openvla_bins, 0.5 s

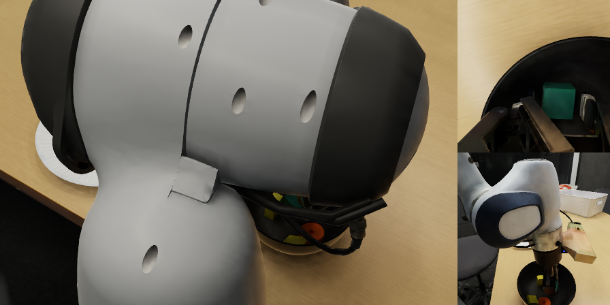R 108 67 1024, 12 54 84, 61 62 -49, 51. Camera 856, 0 -64 -77

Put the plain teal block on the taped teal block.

129 128 128 128 128 128 0
